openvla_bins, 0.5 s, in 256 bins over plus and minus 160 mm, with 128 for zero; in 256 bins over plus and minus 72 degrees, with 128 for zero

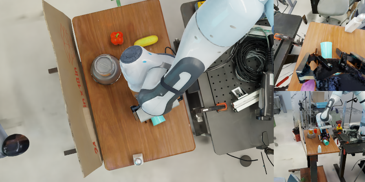R 69 93 1133, 25 58 78, -90 43 -3, 79. Camera 1156, 0 -7 -100

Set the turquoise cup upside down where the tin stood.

127 128 128 128 128 128 48
